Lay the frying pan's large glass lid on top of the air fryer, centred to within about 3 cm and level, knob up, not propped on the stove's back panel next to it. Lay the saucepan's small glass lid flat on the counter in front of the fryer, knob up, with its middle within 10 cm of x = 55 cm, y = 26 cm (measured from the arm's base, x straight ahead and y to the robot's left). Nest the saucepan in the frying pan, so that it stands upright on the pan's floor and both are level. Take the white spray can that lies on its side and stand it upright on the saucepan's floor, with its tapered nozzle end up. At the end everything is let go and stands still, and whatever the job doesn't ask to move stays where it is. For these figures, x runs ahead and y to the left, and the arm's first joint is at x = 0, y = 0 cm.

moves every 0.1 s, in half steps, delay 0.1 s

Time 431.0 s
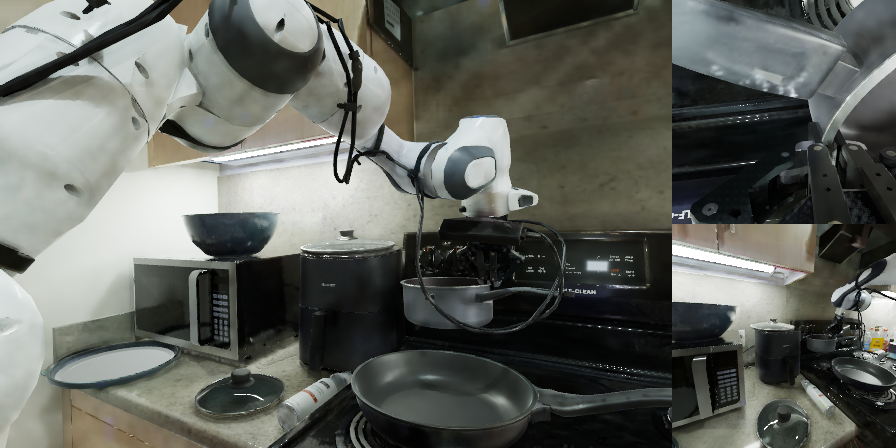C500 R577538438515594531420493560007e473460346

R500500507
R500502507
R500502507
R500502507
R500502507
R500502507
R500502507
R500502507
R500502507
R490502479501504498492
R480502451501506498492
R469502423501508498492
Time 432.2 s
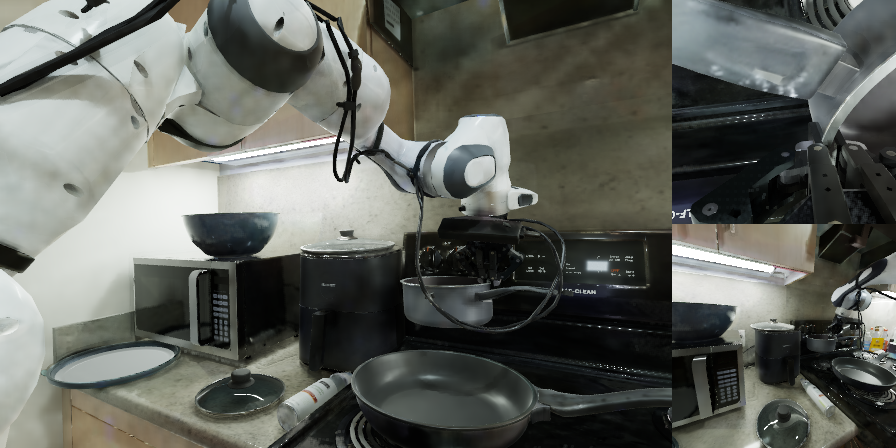C500 R577537438515594531421493561007e473459345

R467504426
R459508409
R453510400497502501492
R449512388
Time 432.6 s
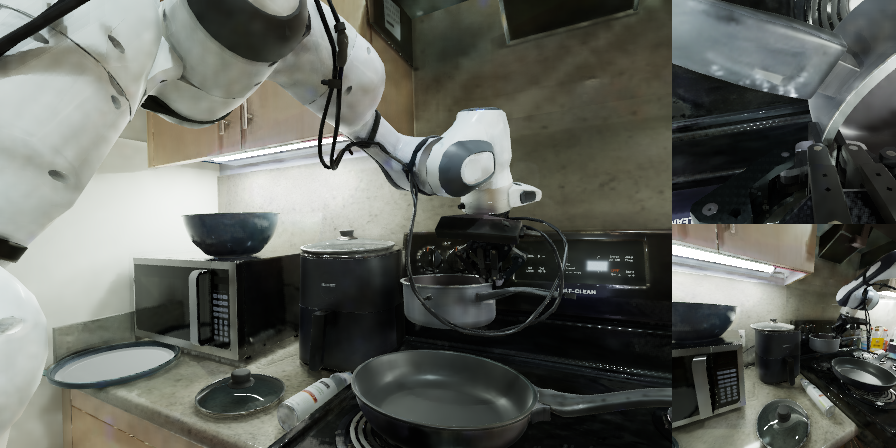C500 R575536429517593532424492564007e469452340

R456512407
R451512403497498501492
R450510401498498499492
R448512390497498498492
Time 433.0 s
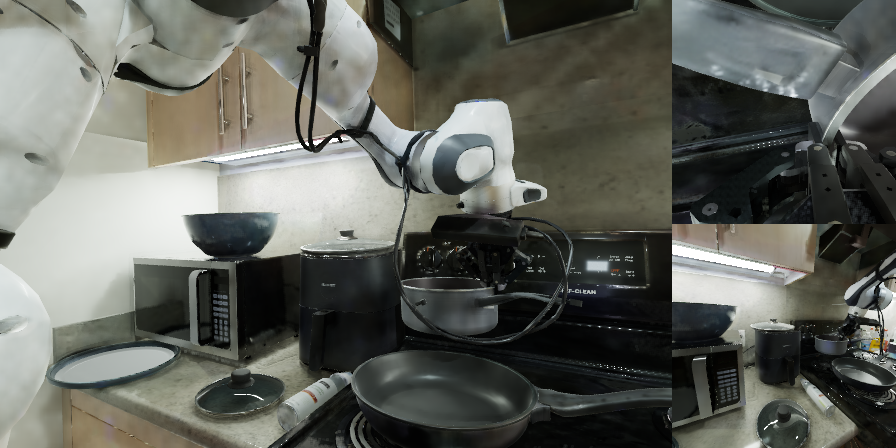C500 R571537418518593531426492567007e465446333

R454510410
R453510407498496499492
R451508403498498499492
R449508395
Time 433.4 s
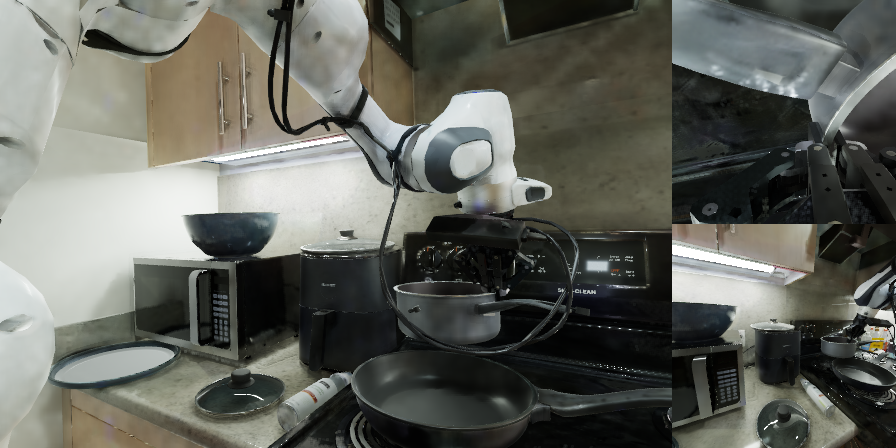C500 R567537408518594530427492568007e461441326

R456508414
R453508412500498500492
R452510409
R451512403498498499492
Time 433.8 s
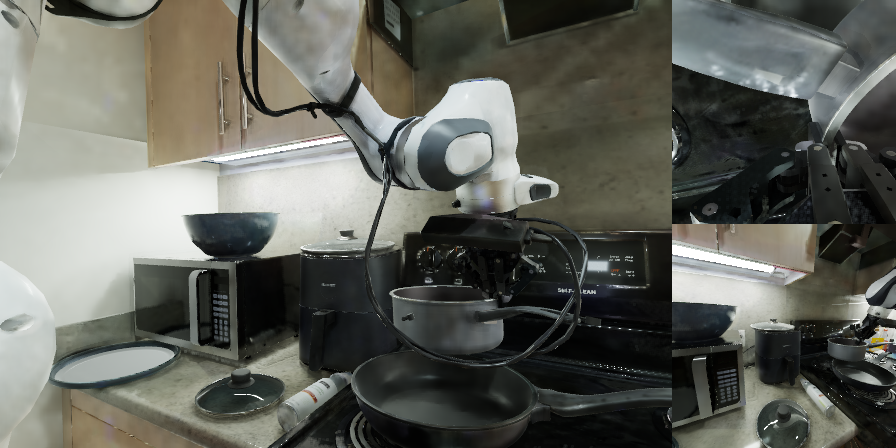C500 R563537396519594529429492570007e457437317

R450524401
R450534405500500500492
R457556424
R466570442
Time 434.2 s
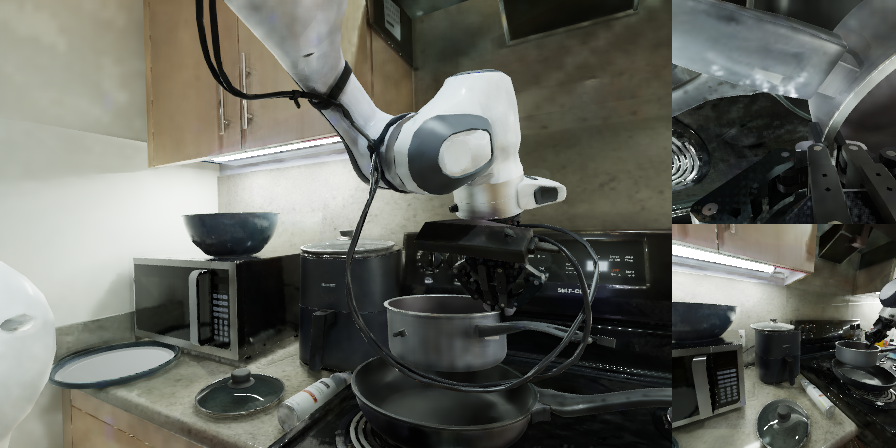C500 R559540385519594529430493571007e454434311

R476558460
R485556476501494498492
R494552484501494498492
R498554489501494498492
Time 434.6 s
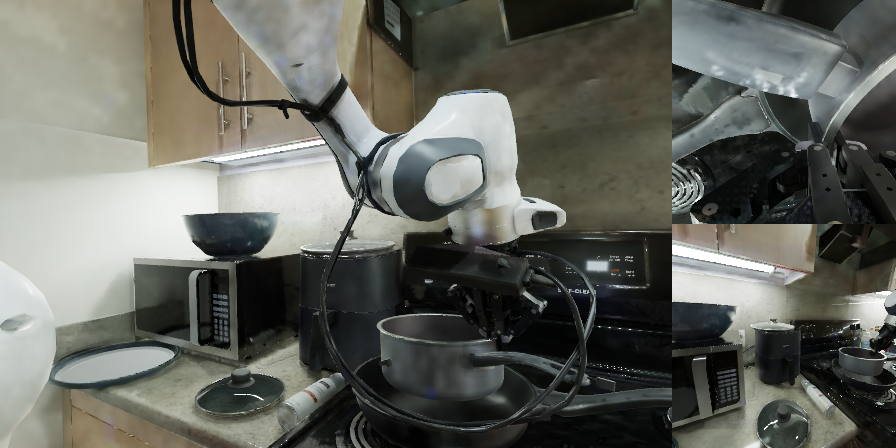C500 R555548380519594529431492572007e454434310

R499546490499494497492
R501542491499494497492
R500538493499494497492
R500536493499494497492
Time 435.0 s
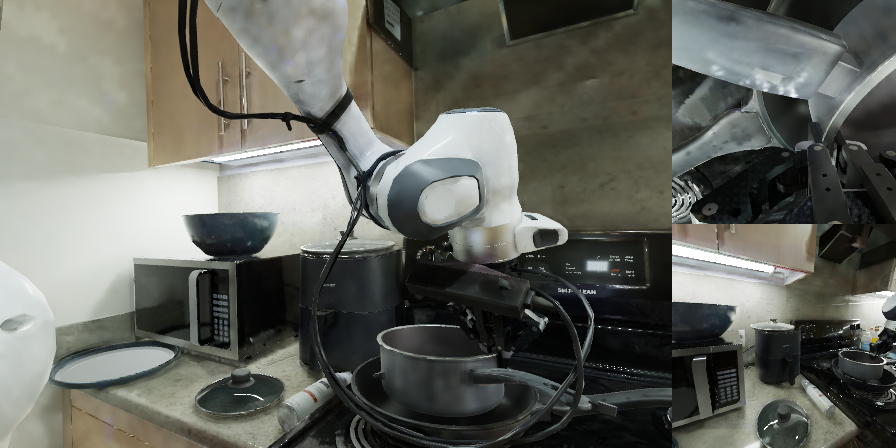C500 R555553380519594529431492572007e455435313

R499536490499494497492
R499530490499494497492
R500528488499494497492
R500528488499494497492
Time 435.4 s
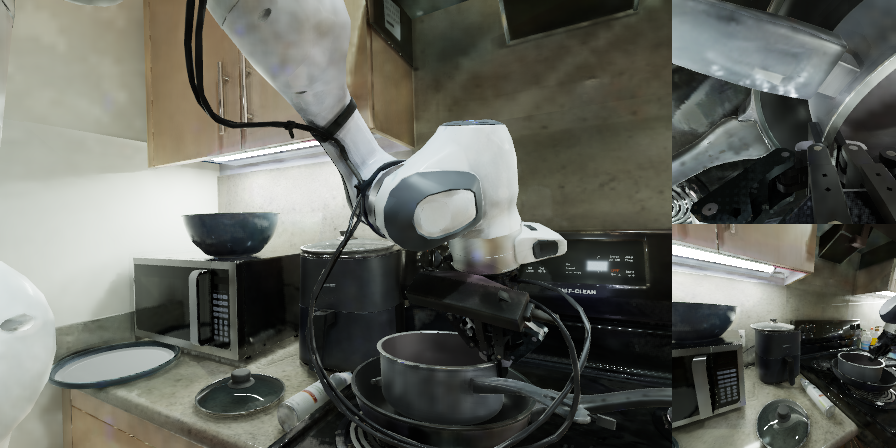C500 R555555381519594529431492572007e456435314

R500528488499494497492
R499526487499494497532
R500522486497494498532
R500518486497494498531
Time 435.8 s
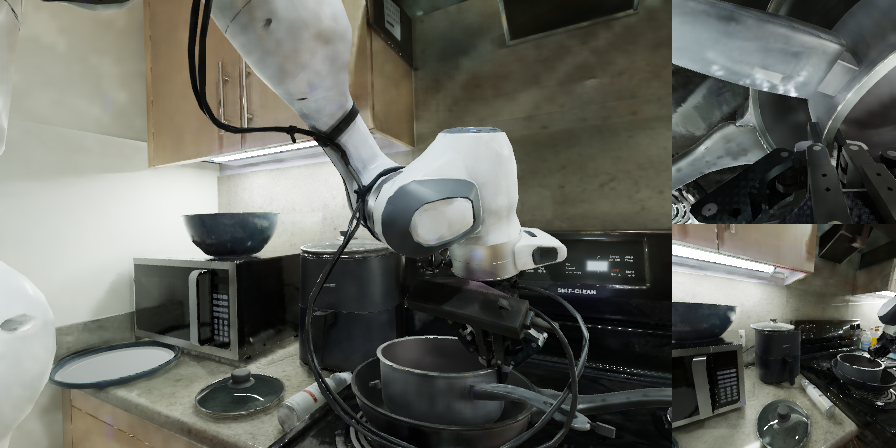C500 R556557381520593530431492572018e456436316

R497520483497494498521
R495524482496494499512
R493524481496494499500
R493524481496494499500
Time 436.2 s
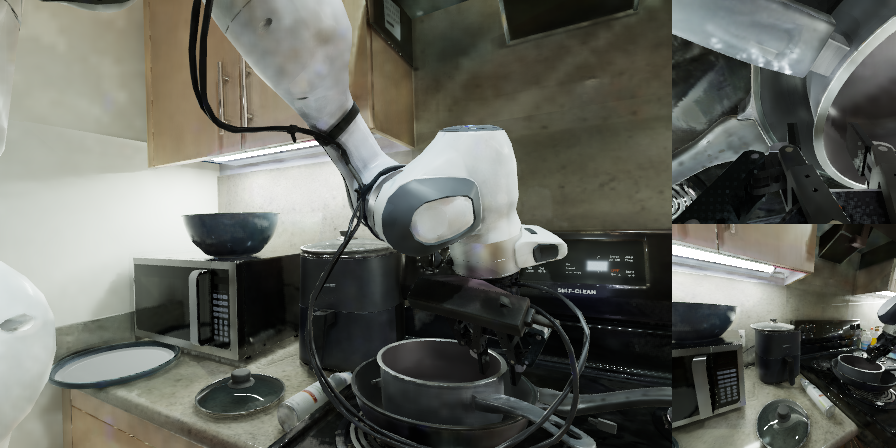C500 R556556381520593530430492571039e456436316

R495522482
R499516487
R503510492
R504504498
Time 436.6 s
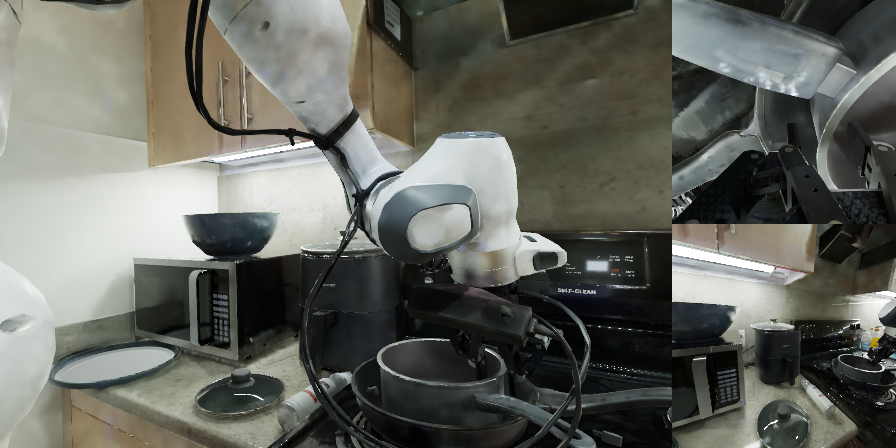C500 R555559379519594529429493570040e456436316

R504502501
hold
hold
hold
R503498502
R503498502
R503498502
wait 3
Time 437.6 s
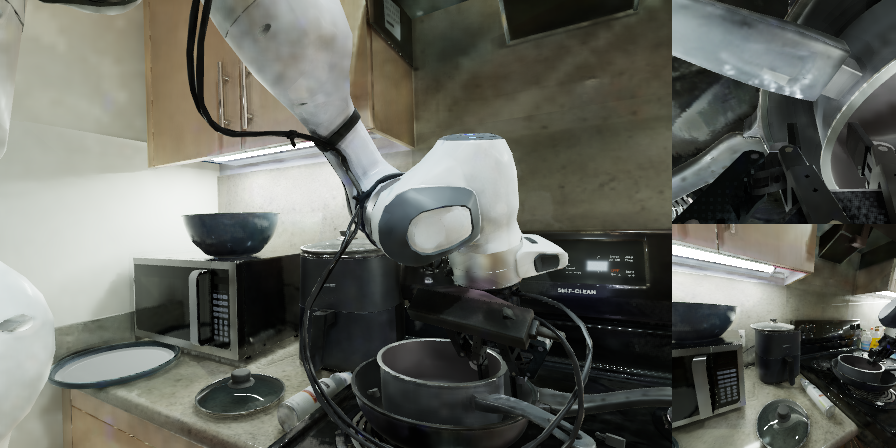C500 R555559379520594529429494570040e456436316

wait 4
R492466497
R486434496
R467414503497498505526
R446402513497498508526
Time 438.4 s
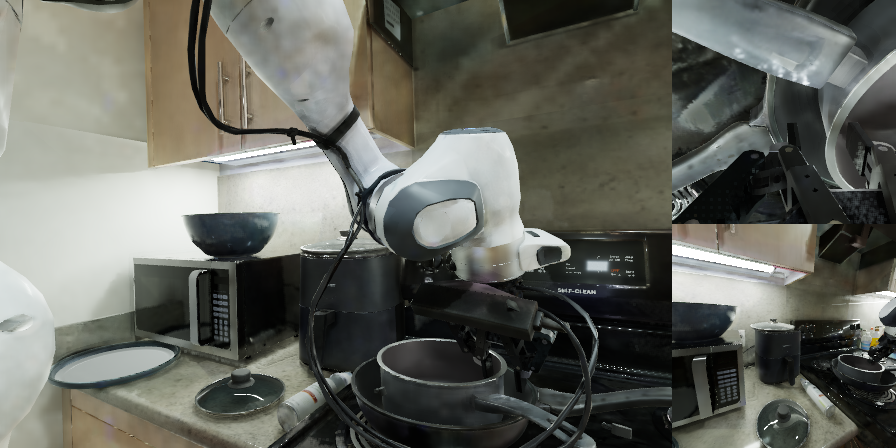C500 R557556379521594528428495570041e456436315

R425412527495496511522
R411428537492496512513
R424454529492498509500
R422472535489498510500
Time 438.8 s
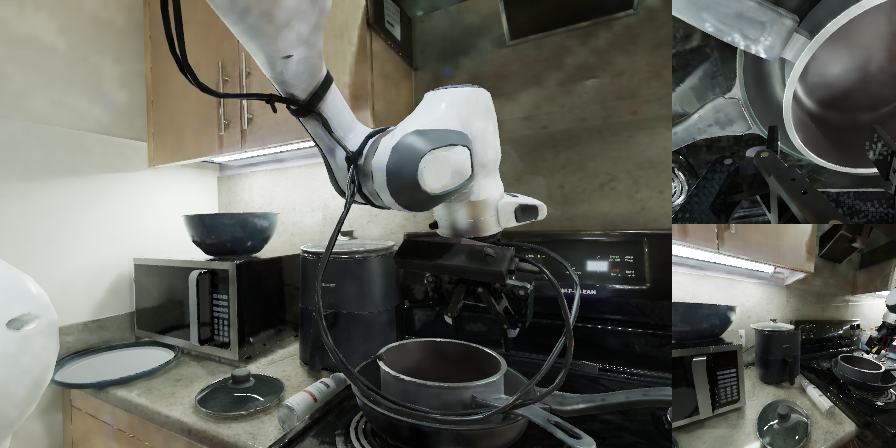C500 R549544383516595526427494568066e451433307

R420484541486498510500
R420488546485496509500
R417488551485496509500
R416488552483496511500
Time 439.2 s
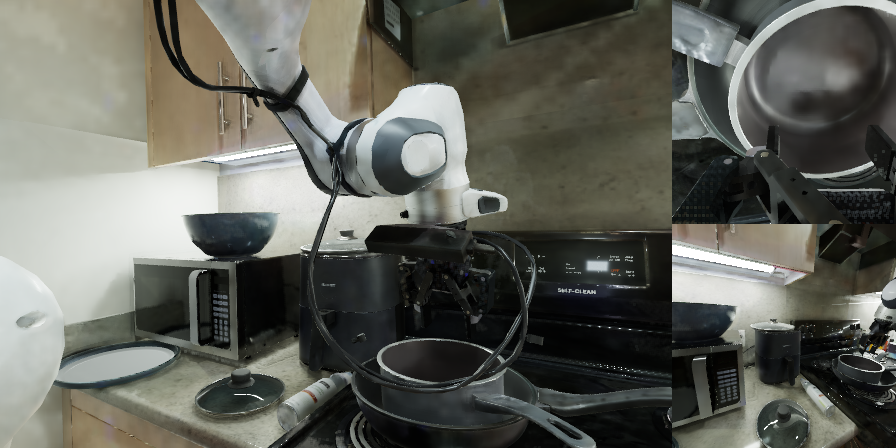C500 R538542392511597521425494565066e449433306

R417490551482496510500
R420490553480496509500
R423494552480498506500
R426498554480498506500
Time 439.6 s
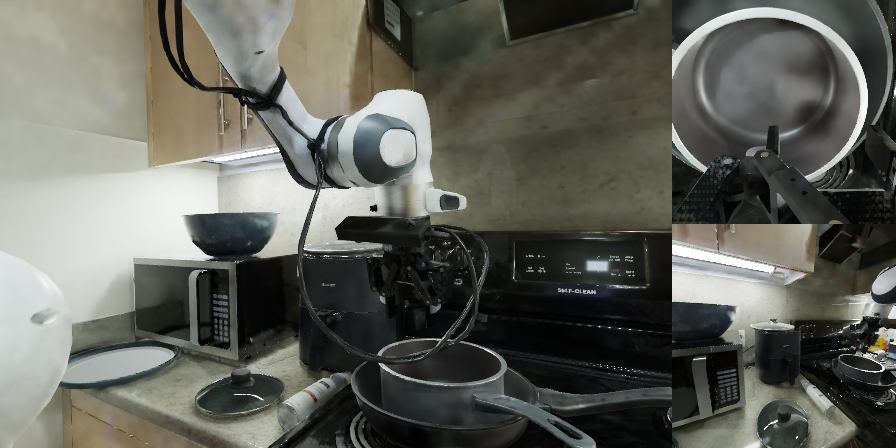C500 R526541399505599516423494563066e448433308

R426500554480498506500
R429500554480498506500
R431498555478498505500
R431500555478498505500
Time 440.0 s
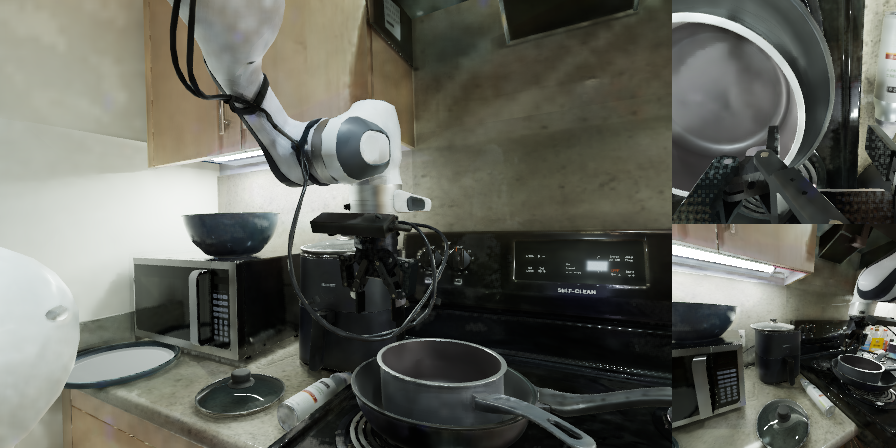C500 R513541410499600508421494560066e448434314

R432504556478498505500
R437506552478498505500
R440518552478498505500
R442530553476500504500
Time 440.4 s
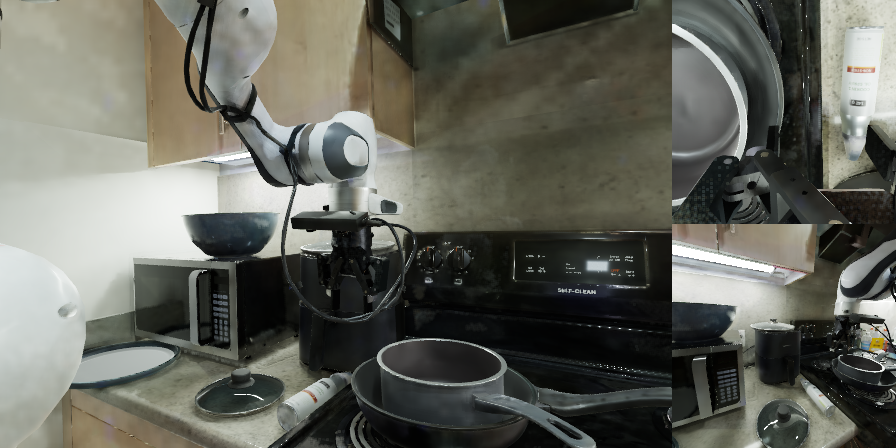C500 R502542418495600499418496558066e448436321

R453530546480500501500
R457544544482502502500
R460554543482502502500
R467548536483504503500
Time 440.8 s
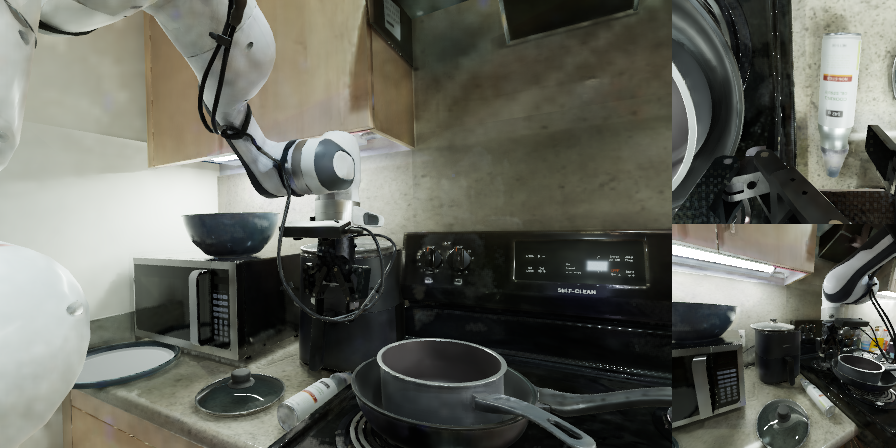C500 R495548425493599491417499556066e448440330

R471560534483504503500
R476566532484504502500
R479570529484506502500
R484550521487506501500
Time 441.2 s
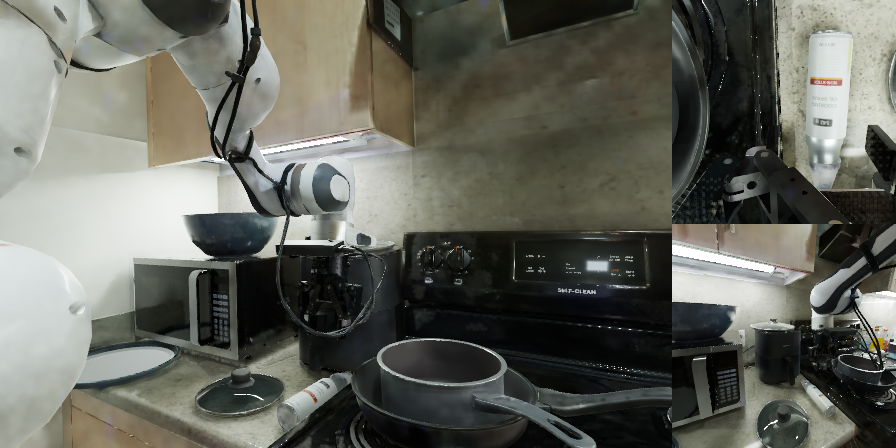C500 R492559429491599485417501555066e450445339

R486542517488506500500
R488534514489506498500
R487530513491506499500
R486528510491506499500
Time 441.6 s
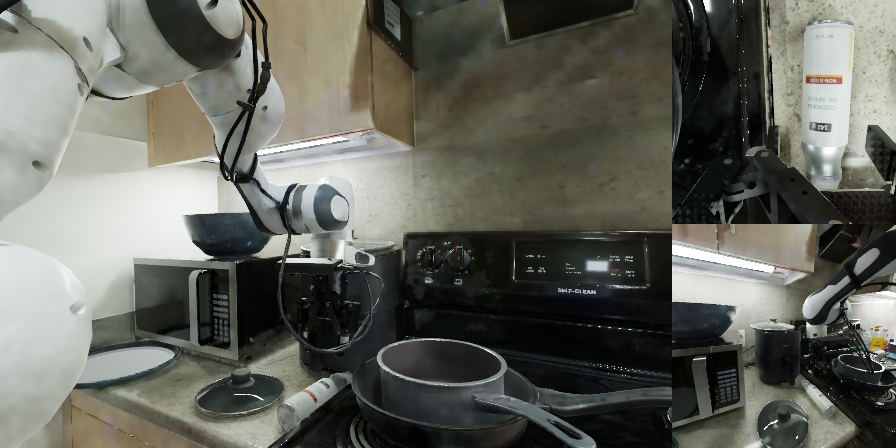C500 R491566432491598482417503555066e451449345

R487522508491506499500
R487518508493506500500
R488514507494504498500
R487512506494504498500
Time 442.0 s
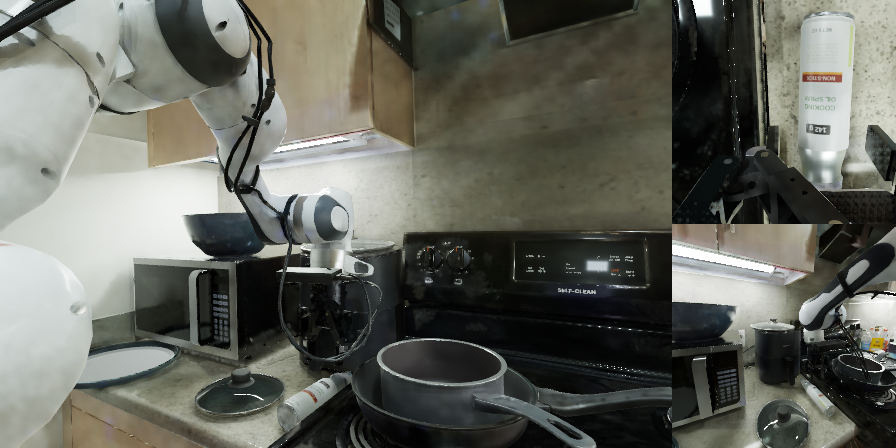C500 R491570433490598480417503556066e451452349

R488510504494504498500
R488510504494506498500
R489506502494506498500
R489500502494506498500
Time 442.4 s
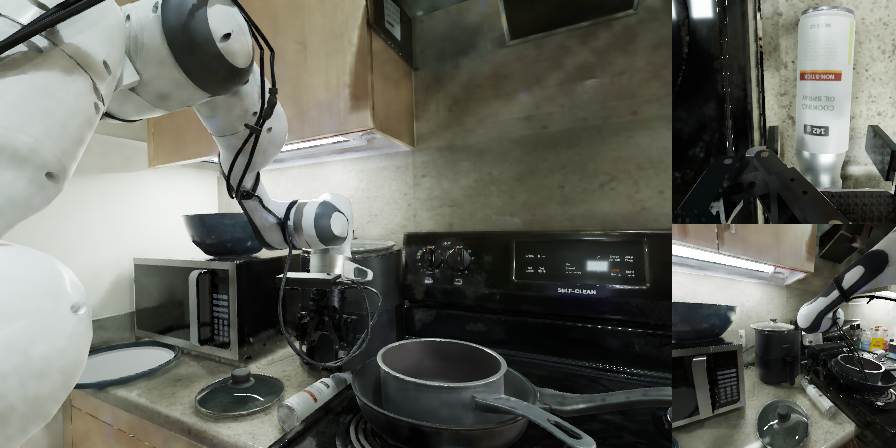C500 R490573433490597479417504555066e452453350

R490496501496506499500
R490492501497506498500
R489492498497506498500
R489492498497506498500
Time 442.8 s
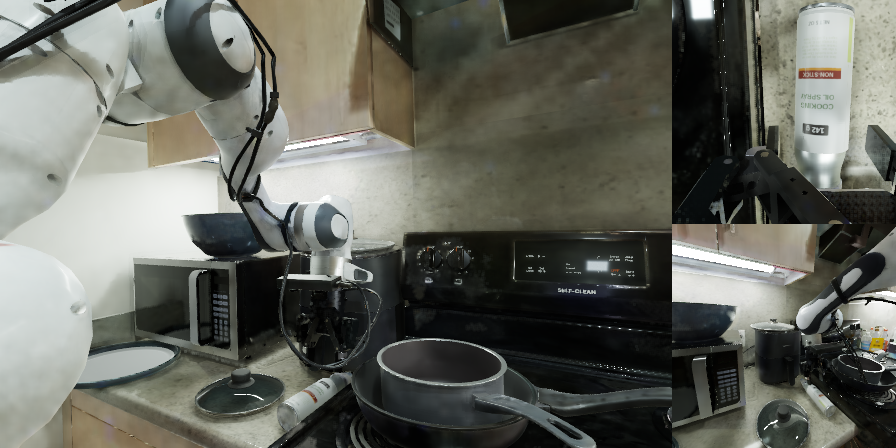C500 R490573434490597479417504556066e452454351

R491492496
R495494497
R498496496
R501496496
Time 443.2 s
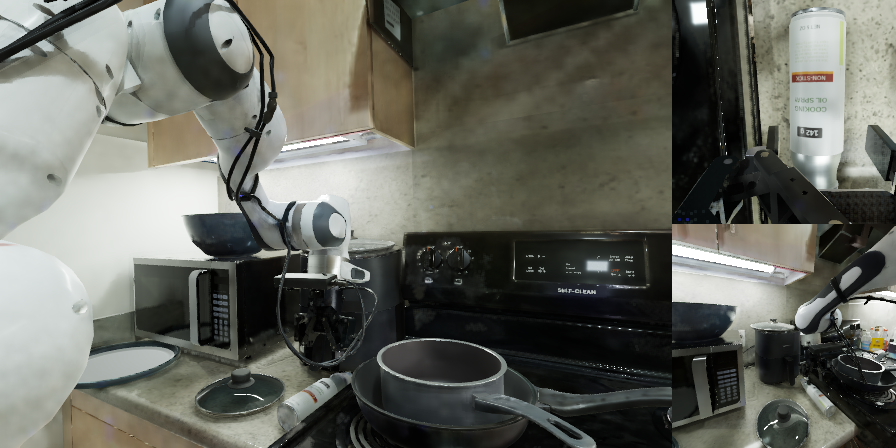C500 R489573434490597478418505558066e451454351

R502496497
R502496497
R502496497
R502498497
R502498497
R502498497
R501498496
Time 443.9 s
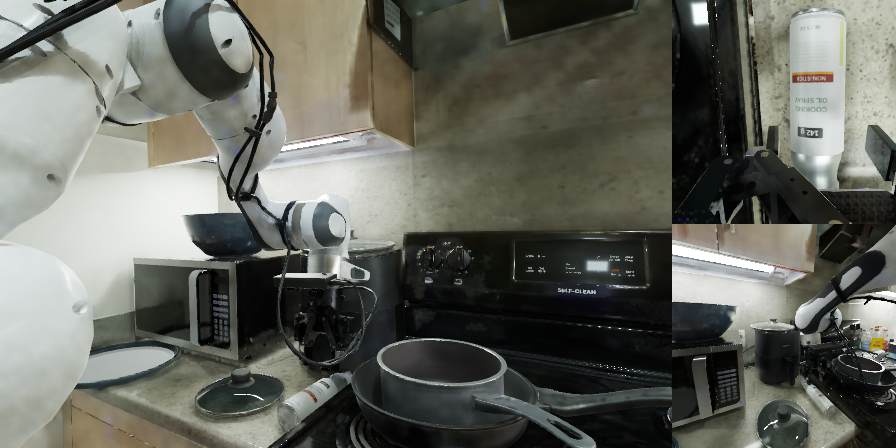C500 R489573434490597478418505558066e451454351

hold
hold
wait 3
R502520504
R507540512
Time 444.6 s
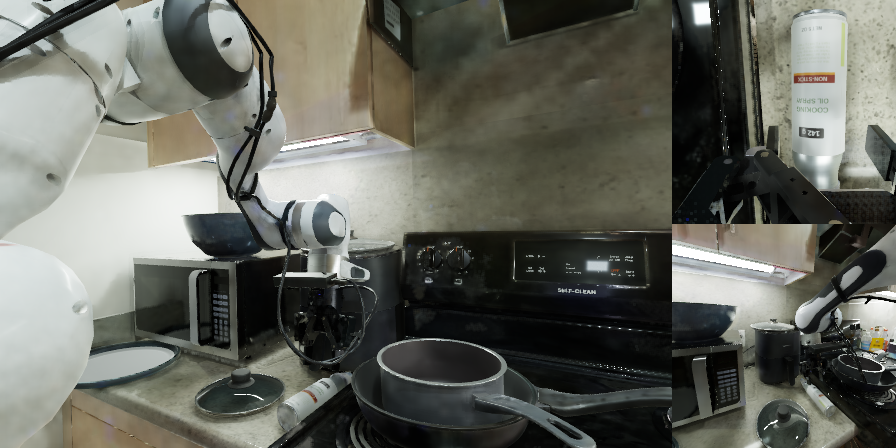C500 R489573434490597477418505557066e451454351

R508554517
R511568524
R511572527
R510572528
